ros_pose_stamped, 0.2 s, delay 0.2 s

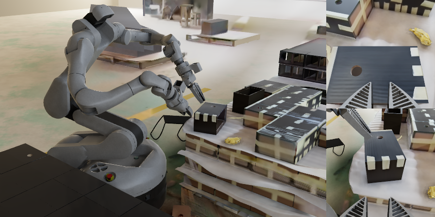R 471 21 170, 15 75 -65, 98 -20 -1, 32. L 480 283 162, 55 -3 -83, -6 -100 -1, 25. Camera 970 -1732 861, -32 88 -34, 94 34 0
right_pose: {position: {x: 0.4712, y: 0.0209, z: 0.1699}, orientation: {x: -0.703, y: -0.573, z: -0.324, w: 0.268}}
right_gripper: {position: 0.0324}
left_pose: {position: {x: 0.4801, y: 0.2829, z: 0.1617}, orientation: {x: 0.957, y: -0.029, z: 0.290, w: 0.006}}
left_gripper: {position: 0.0253}

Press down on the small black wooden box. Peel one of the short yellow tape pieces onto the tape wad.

right_pose: {position: {x: 0.4961, y: 0.0692, z: 0.1655}, orientation: {x: -0.688, y: -0.605, z: -0.301, w: 0.266}}
right_gripper: {position: 0.0338}
left_pose: {position: {x: 0.5050, y: 0.2875, z: 0.1671}, orientation: {x: 0.963, y: -0.028, z: 0.268, w: 0.007}}
left_gripper: {position: 0.0264}
